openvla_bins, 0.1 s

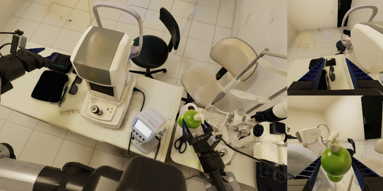R 220 105 764, -32 -91 28, 90 -20 38, 84. L -424 -199 749, 38 -57 73, 90 40 -16, 71. Camera 1028, 0 -37 -93

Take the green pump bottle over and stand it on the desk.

125 110 124 133 129 129 108 134 119 114 128 128 128 175
